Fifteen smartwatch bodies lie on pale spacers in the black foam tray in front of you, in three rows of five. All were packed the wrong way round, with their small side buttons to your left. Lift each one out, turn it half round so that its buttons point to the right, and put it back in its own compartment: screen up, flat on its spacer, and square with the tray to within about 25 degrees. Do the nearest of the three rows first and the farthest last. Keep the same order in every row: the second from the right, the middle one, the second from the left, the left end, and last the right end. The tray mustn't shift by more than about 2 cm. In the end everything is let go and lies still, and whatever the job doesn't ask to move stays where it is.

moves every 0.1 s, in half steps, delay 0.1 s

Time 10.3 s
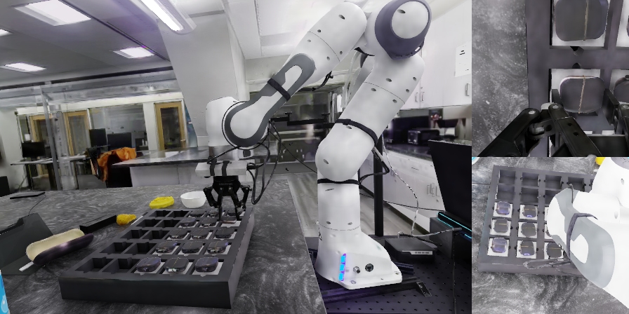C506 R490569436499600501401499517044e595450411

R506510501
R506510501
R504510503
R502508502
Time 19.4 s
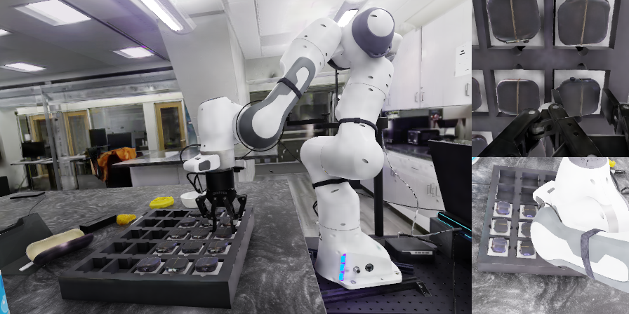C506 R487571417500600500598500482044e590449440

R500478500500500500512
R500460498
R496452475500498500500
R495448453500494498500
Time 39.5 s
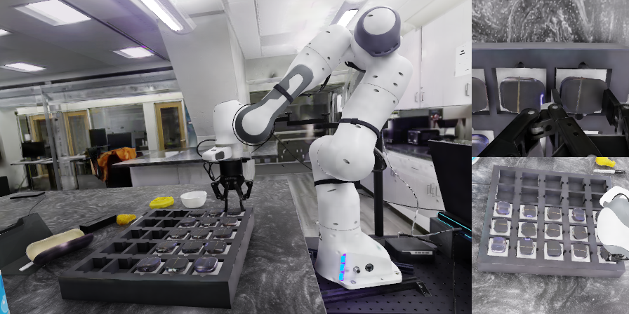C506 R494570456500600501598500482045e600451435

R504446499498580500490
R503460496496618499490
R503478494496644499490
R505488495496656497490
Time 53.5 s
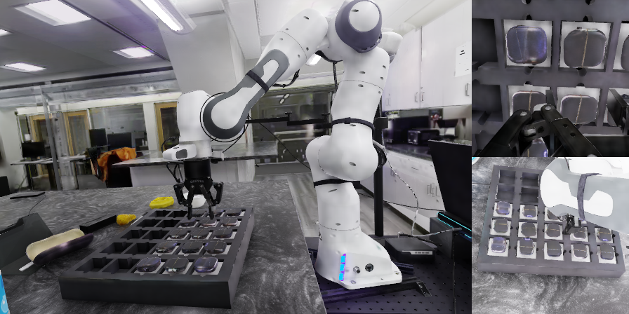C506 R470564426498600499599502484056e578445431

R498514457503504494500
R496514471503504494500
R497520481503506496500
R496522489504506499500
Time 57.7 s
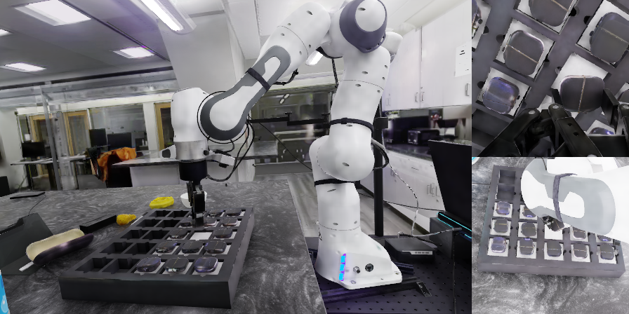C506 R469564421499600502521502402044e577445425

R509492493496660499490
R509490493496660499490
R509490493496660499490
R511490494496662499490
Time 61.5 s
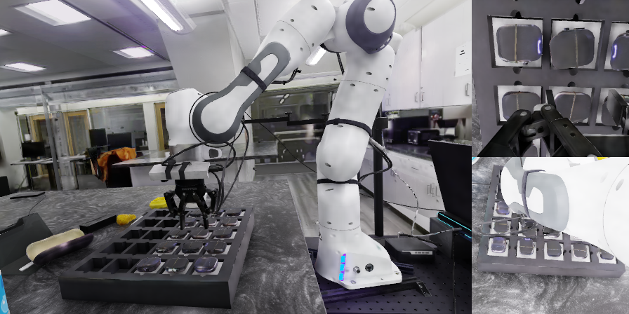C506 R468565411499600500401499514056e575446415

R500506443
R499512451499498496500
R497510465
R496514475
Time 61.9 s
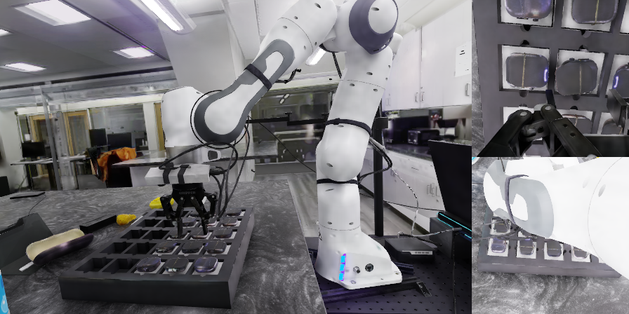C506 R468565403500600500401500510056e574446414

R495518481
R494520485
R494520487
R496522489
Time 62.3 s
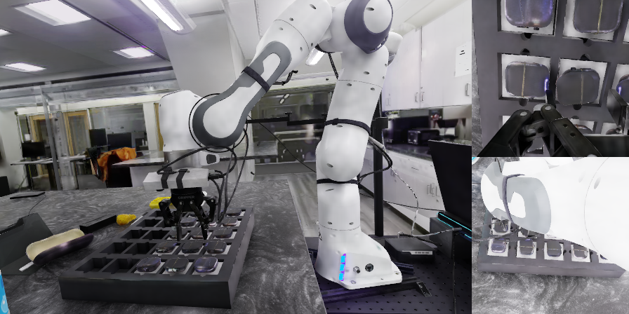C506 R468568402501600499401501510056e572445415

R497522491
R499518494
R499512496
R500508498
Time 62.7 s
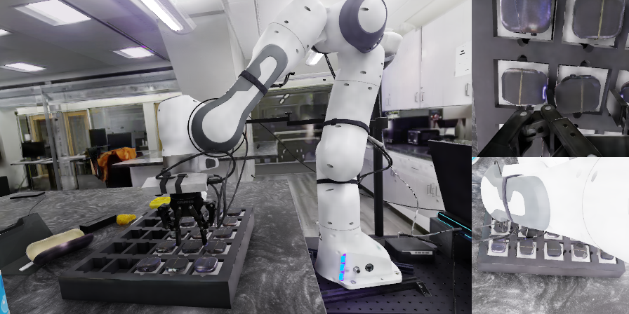C506 R467570400501600498401502510056e569445416

R500504500
hold
hold
hold
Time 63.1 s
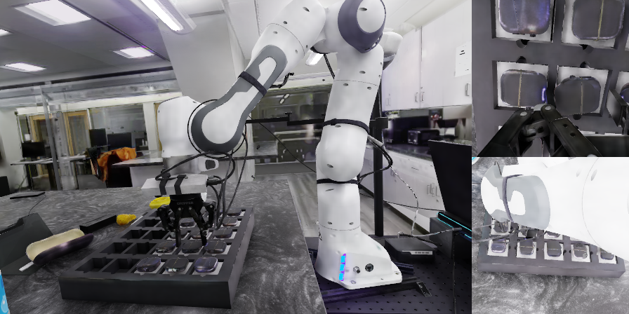C506 R467571400501600498401501511056e569445416

R502504498
R502504500
hold
hold
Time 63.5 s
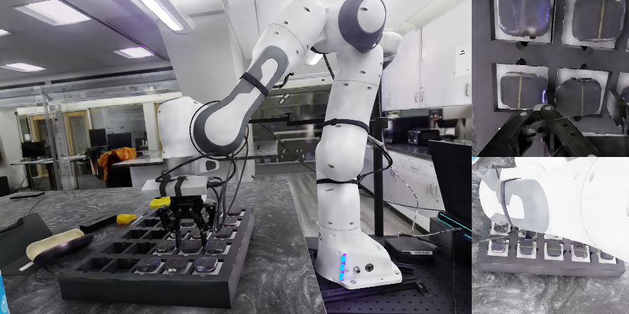C506 R467571400501600500401501511056e569445416

hold
hold
hold
hold
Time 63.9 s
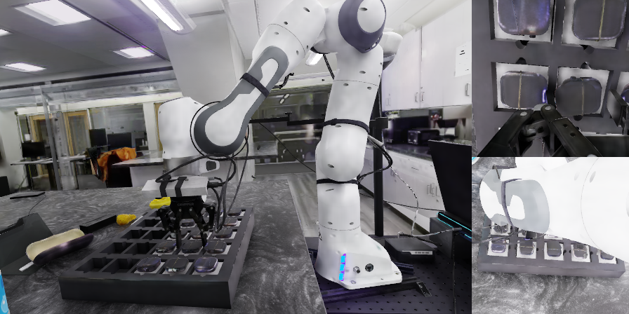C506 R467571400501600500401501511056e569445416

hold
hold
R500498498500500500476
R500498500500500500476
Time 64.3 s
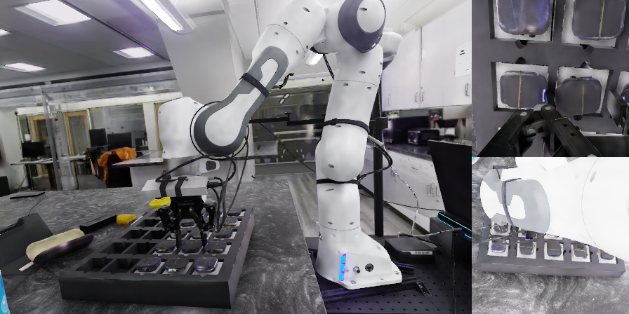C506 R467571400501600500401501511055e569445416

R500498500500500500479
R500498500500500500488
R500484500500500500489
R500468500500500500489
R498450500500482500490
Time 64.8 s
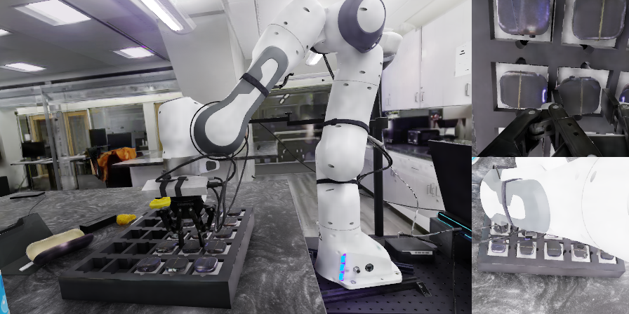C506 R467571400500600500401500511044e569445416

R496434499500466500490
R498442500500422500490
R502458500502386500490
R506476503502362498490
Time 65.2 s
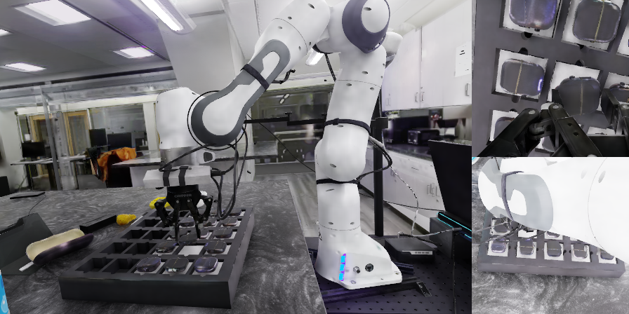C506 R466565400499600500401499490044e571445417

R510486503502352498490
R510490503501346496490
R510492503501344496490
R510496503501344496490
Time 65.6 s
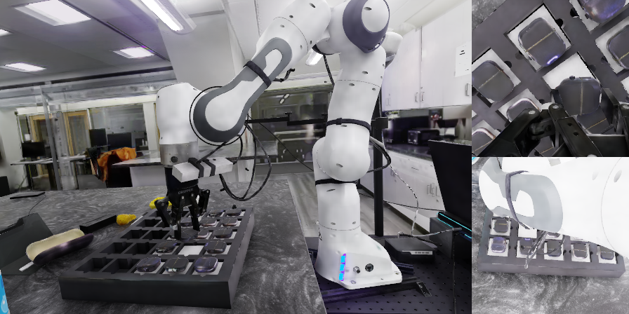C506 R466563400499600500433499426044e572445419

R508498503503342496490
R508500501503342496490
R508500501500342498490
R506500501500342498490
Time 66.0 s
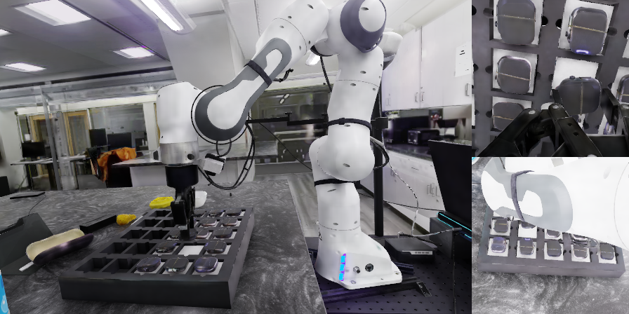C506 R466563400499600500505500400044e572445422

R506498503500342498490
R504498503500342498490
R504498503500342498490
R504510503500372498490
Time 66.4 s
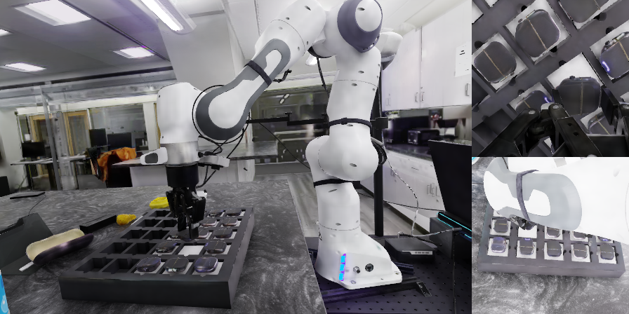C506 R466563400499600500574500433044e571445425

R504520503500406498490
R504526503500436498490
R502526500500462500490
R498524500500478502490
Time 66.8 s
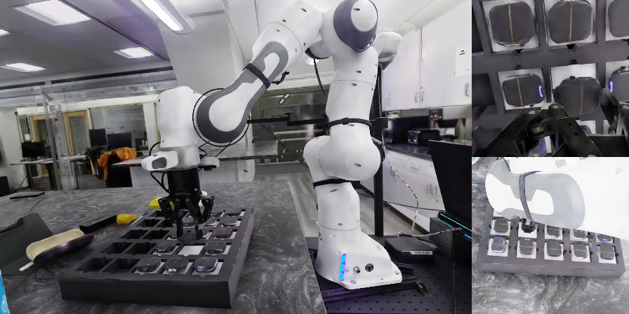C506 R467566400501600500596499474044e570445426

R496520499500488502490
R496518501500490502490
R496518501500492502490
R496518501500494502490
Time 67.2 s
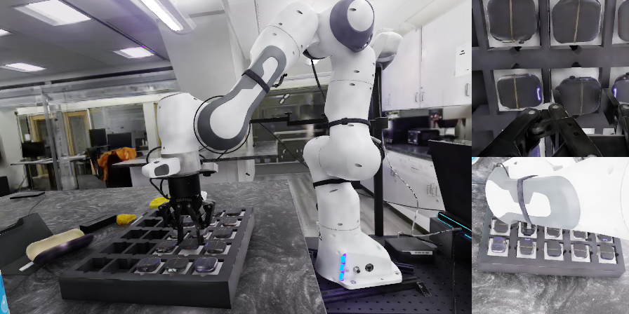C506 R467569400501600500598499479044e567445425

R496512501
R496506501
R496500501
R496498501
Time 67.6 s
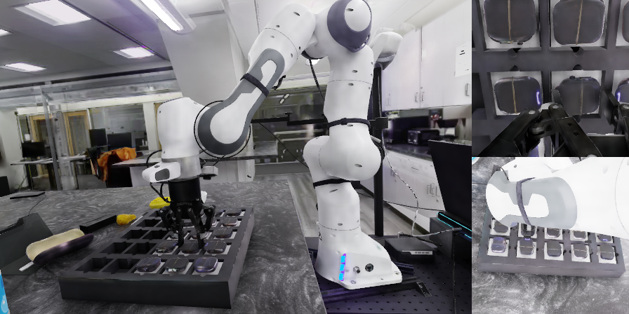C506 R467571400501600500598499479044e566445425

R496498501
hold
hold
hold
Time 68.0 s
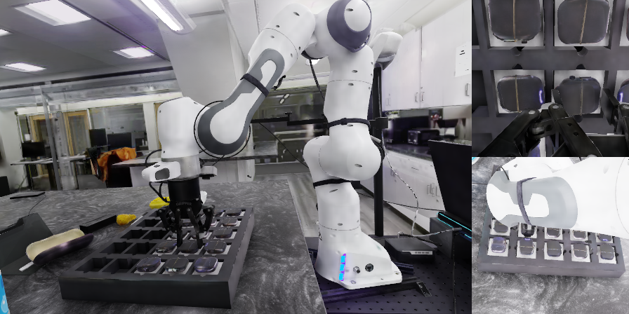C506 R467571400500600500598500481044e566445425

hold
hold
R500496500500500500514
R500494500500500500512
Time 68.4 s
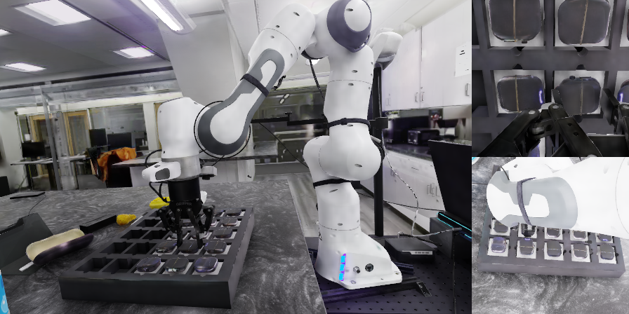C506 R467571400500600500598500481044e566445425

R500478500500500500512
R500460500
R495452477
R493450454
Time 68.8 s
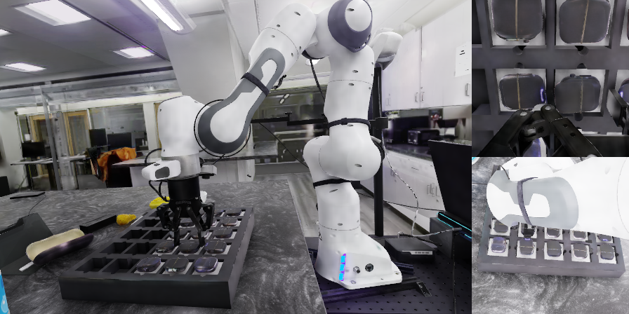C506 R466570400499600500598501481056e567445425

R489460427
R487474413
R489486415501502494500
R487504423501504494500
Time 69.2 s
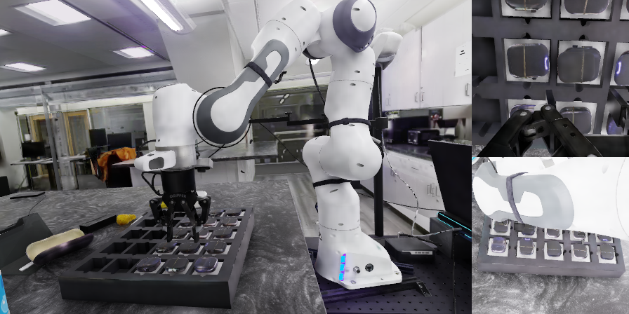C506 R464564392497600500599503484056e567445425

R487514437501506492500
R488518446499506492500
R488514460499506494500
R491518468499506496500
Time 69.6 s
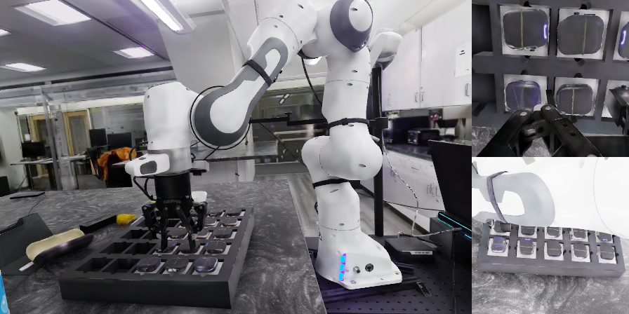C506 R463565384498600500599502486056e564445423

R492518474499508496500
R495520479499508496500
R495522479498508498500
R495522479498508498500
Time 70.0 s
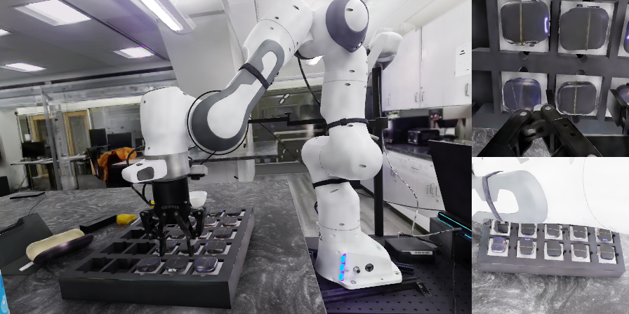C506 R463567383499600500599501486056e561445422

R495522481498508498500
R497520481498506498500
R498514484498506498500
R500508484500506498500
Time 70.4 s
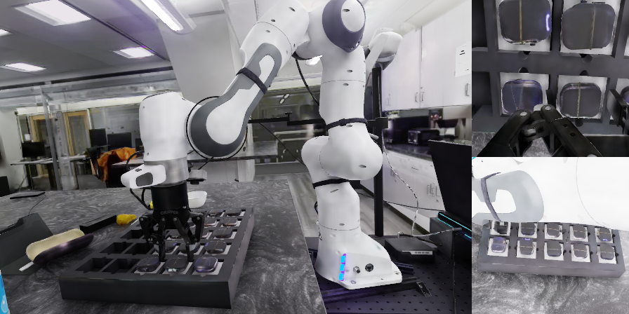C506 R462570382499600500599501485056e559445421

R500504484500506498500
R500502484500506498500
R500502486500508498500
R498502488500506498500
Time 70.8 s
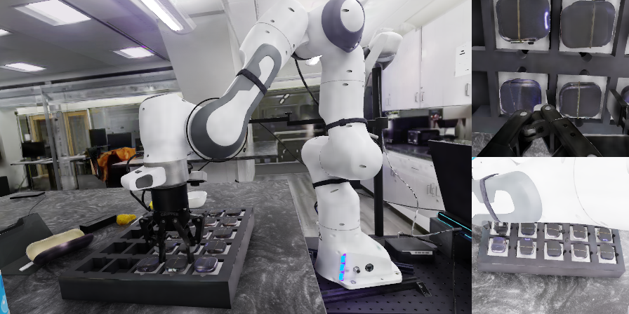C506 R462571382500600500599501485056e558445421

R497502491
R497502495
hold
hold
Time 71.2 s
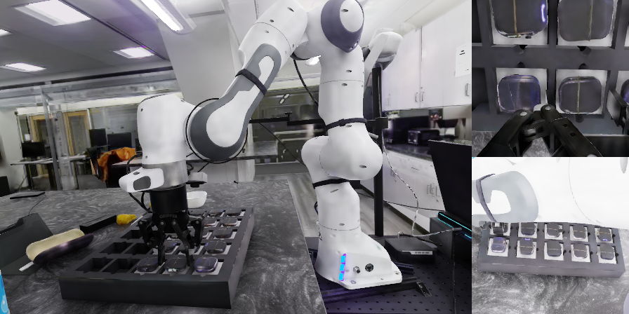C506 R462571380500600500599500483056e557446421

hold
R501498504
R501498504
R501498504
R501498504
R502498502
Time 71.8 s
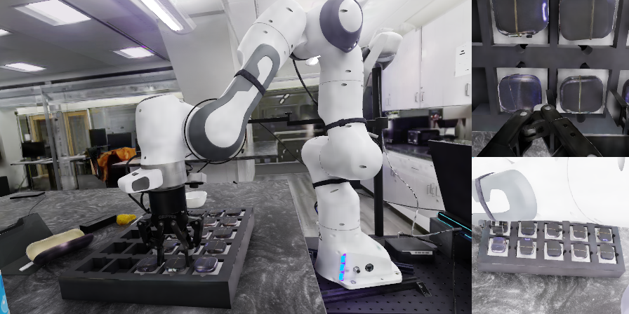C506 R462571380500600501598500483056e557446420

hold
hold
hold
R502498500498500500476
R502498500498500500476
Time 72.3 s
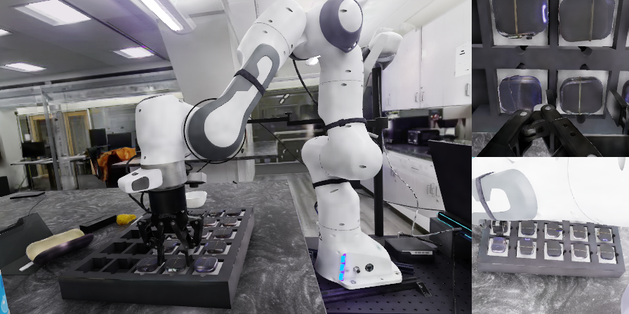C506 R462571380500600501598500482055e557446420

R502498500500500500479
R502498500500498502488
R502482500500498502489
R500468500500498502489
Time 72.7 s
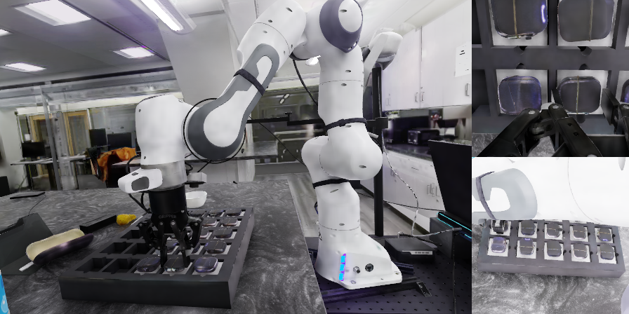C506 R462571380501600500598499482044e557446421

R504452501500516502490
R508440499500532500490
R508452501500576500490
R508468501500614502490
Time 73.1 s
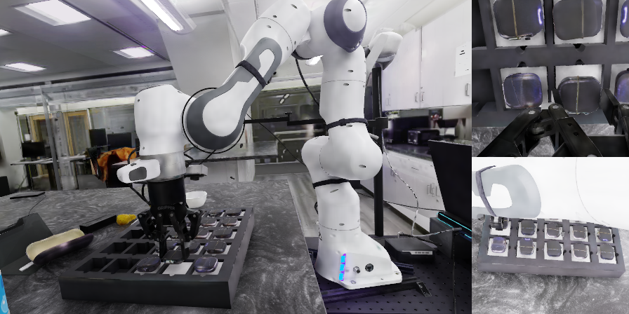C506 R462565380501600500596499473044e560445421

R506486501500636502490
R506498501500608500490
R506502501500614500490
R506502503500628500490
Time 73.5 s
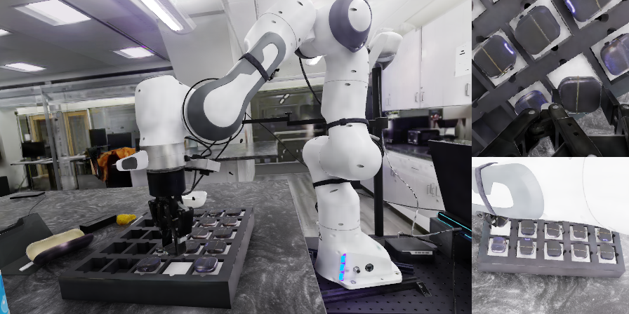C506 R462562380500600500566500425044e562445422

R506502503502642500490
R506502503502610500490
R504502503502616500490
R504502503502628500490
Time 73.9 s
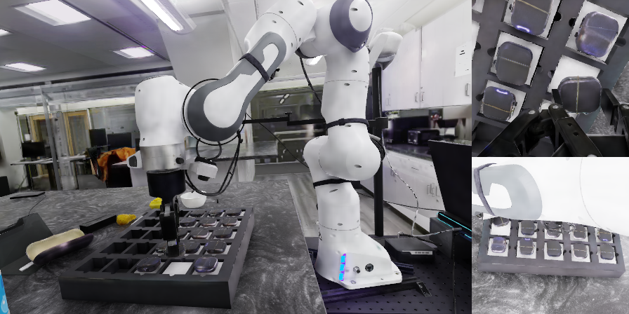C506 R462562380500600500511499401044e562445421

R503502505502642500490
R504500503502610500490
R504500503502616500490
R503500505502628500490
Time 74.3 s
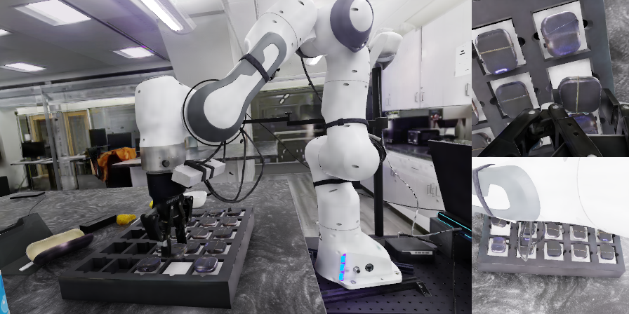C506 R462563380500600499452500412044e563445420

R503500505502642500490
R503498505502610500490
R506498503502616500490
R504498503500628500490
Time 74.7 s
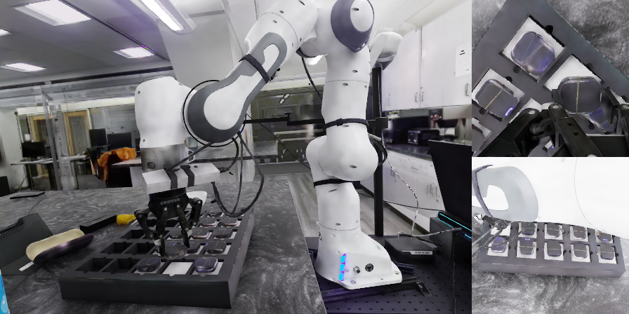C506 R462563380500600500410500456044e563445420

R504510503500616500490
R504520503500590500490
R506526501500560498490
R506532501500536498490
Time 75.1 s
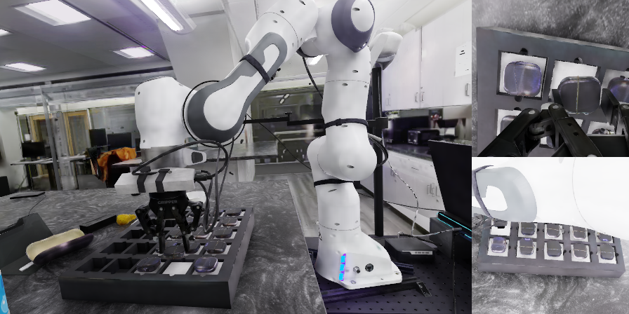C506 R463563380500600500400500506044e563445419

R502534498500522500490
R500536498500512500490
R498534498500508502490
R496534499
